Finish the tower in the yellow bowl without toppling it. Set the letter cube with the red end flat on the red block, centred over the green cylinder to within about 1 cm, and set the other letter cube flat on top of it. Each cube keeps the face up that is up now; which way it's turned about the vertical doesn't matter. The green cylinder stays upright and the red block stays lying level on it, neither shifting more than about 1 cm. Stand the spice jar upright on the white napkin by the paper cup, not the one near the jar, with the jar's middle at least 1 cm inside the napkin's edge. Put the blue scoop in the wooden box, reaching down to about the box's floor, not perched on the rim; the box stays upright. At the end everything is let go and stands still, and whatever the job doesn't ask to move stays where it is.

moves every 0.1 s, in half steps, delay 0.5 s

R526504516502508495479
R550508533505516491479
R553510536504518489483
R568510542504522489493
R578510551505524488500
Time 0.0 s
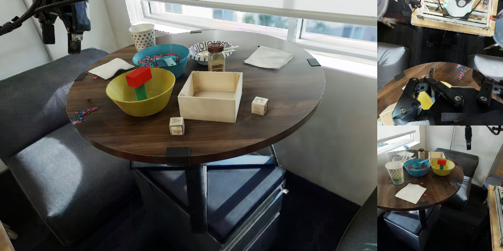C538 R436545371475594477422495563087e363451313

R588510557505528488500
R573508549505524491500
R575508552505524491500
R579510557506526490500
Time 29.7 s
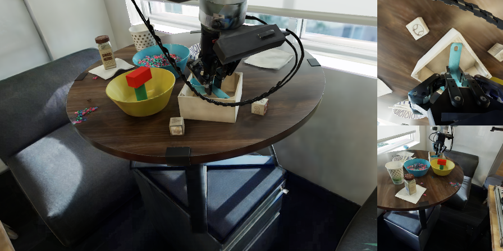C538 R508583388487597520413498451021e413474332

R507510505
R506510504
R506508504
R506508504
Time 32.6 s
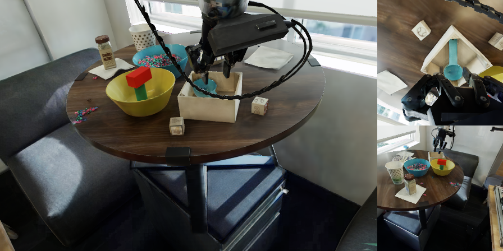C538 R510575388492596527404500470058e410471330

R513490491495560504500
R513492491497560504500
R513492491497560504500
R512494492495558504500
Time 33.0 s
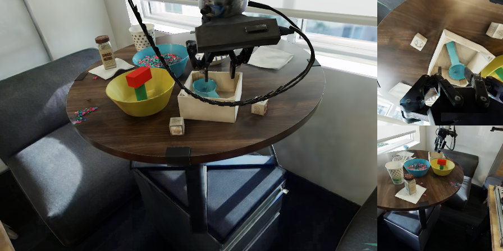C538 R513574387498596527400498501057e409470331

R512494492495558504500
R513494491495558503500
R515496490495558503500
R516496488493558504500
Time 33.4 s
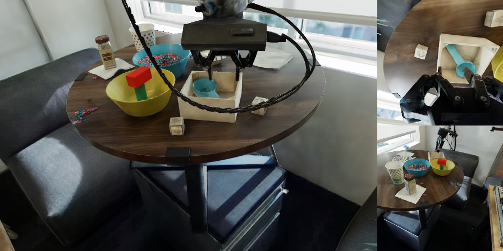C538 R516574386504596526404497526057e408470332

R515498486492558502500
R517498485492558502500
R518500487492558502500
R520502486490558503500
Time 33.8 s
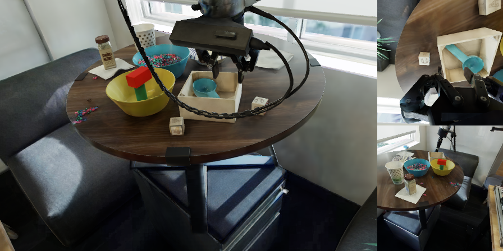C538 R519575385509597524417494555057e407469333

R522504487490558503500
R525506488490558503500
R528508489492558502500
R530508489491558500500
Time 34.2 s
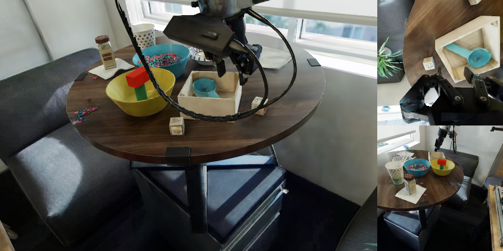C538 R521575384514597520436493576057e406469335

R534506492489558501500
R537504493489558501500
R537504493489558501500
R536504491490558503500
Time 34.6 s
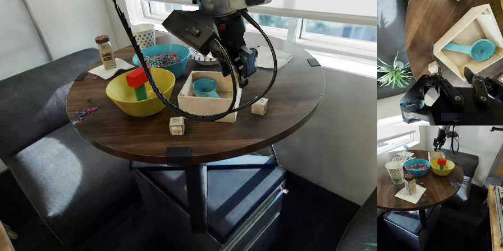C538 R522575382516598515457493590057e405470337

R533504490488558504500
R532504489489558505500
R533504490488558504500
R533504490488558504500
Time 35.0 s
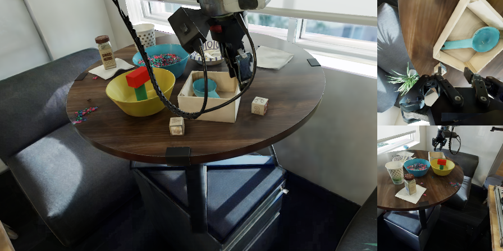C538 R524576381519598510484493598057e406471340

R532502489487558504500
R532502489487558504500
R533502490488546504500
R533502490487534502500
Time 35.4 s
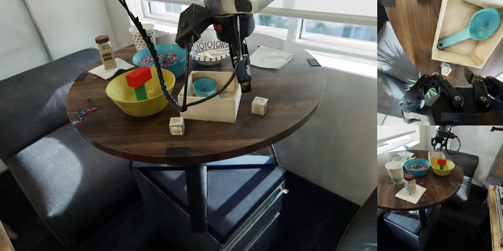C538 R527577380518598504512493599057e407474343

R532502489487526502500
R530502489487524502500
R529500490490520503500
R522498494490516503500
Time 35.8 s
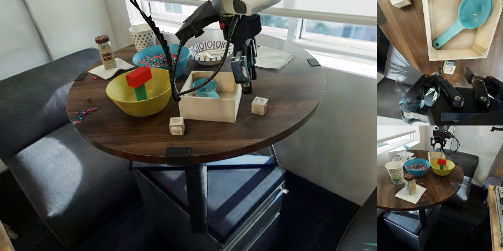C538 R530578379516599499538495592057e410478346

R516498497492510502500
R513496498492508502500
R510496497492506502500
R510494497492506502500
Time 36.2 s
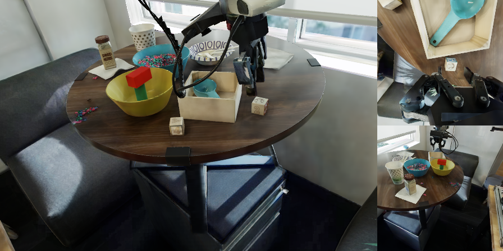C538 R533579378515599495548497588057e412481348

R509496496494506501500
R510496497494504501500
R507496496494502501500
R504498498
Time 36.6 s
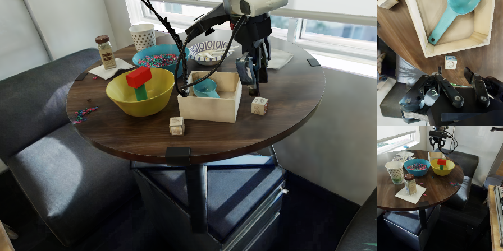C538 R534579378515599494549497587057e413482349

hold
hold
hold
hold
